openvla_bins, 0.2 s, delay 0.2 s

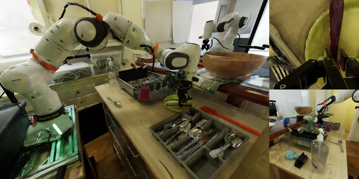R 284 90 666, 1 91 42, 6 -42 90, 15. Camera 425, -6 -90 -44

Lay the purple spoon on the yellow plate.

129 128 128 128 127 128 0
